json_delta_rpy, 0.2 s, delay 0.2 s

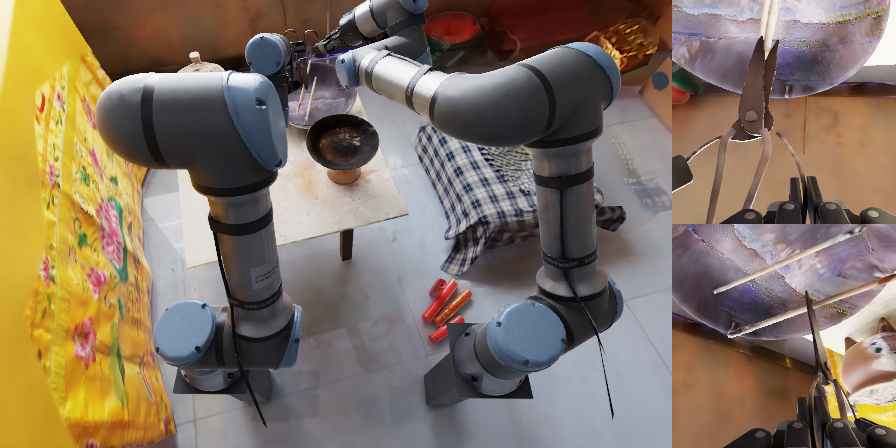R 764 90 231, 31 70 -64, -88 47 9, 8. L 748 185 237, 82 2 -57, -9 99 -11, 8. Camera -182 25 918, 50 1 -87, 2 -100 -1

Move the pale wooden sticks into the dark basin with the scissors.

{"right": {"position": {"x": 3.7, "y": 1.5, "z": -10.9}, "grip": 0.00}, "left": {"position": {"x": 4.3, "y": 1.6, "z": -10.9}, "rotation": {"roll": 0.1, "pitch": 0.0, "yaw": -0.1}, "grip": 0.00}}
